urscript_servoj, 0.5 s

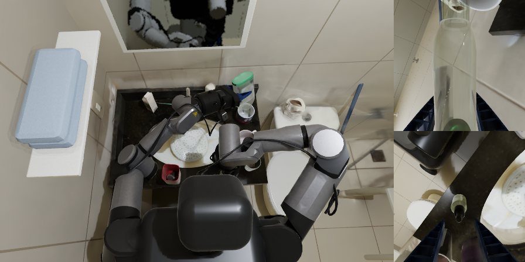R joints -111 -62 93 -128 76 -71 49, 257 -108 123, -5 -2 -100, 78 63 -5, 46. L joints -72 17 -39 -65 -99 -32 95, 557 -207 241, 40 -87 -29, 78 49 -40, 46. Camera 40 -3 1106, 37 0 -93, -4 -100 -2
servoj([-1.9405, -1.0818, 1.6284, -2.2341, 1.3307, -1.2344, 0.8586]) # right
rq_move(140) # right
servoj([-1.2583, 0.2972, -0.6803, -1.1408, -1.7299, -0.5615, 1.6525]) # left
rq_move(140) # left

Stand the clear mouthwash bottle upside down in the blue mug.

servoj([-1.9521, -1.1041, 1.6545, -2.2411, 1.3280, -1.2211, 0.8391]) # right
rq_move(138) # right
servoj([-1.3256, 0.2937, -0.7746, -1.1291, -1.8753, -0.5006, 1.5340]) # left
rq_move(252) # left
